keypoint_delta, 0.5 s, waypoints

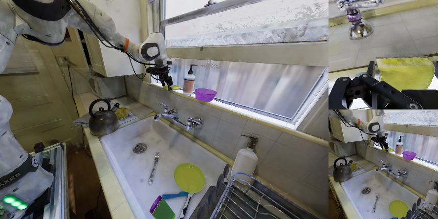R 25 225 769, 22 97 13, -49 -1 87, 88. Camera 499, 1 46 89, 100 -1 0

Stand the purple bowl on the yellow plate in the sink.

R522448444501502509498496507
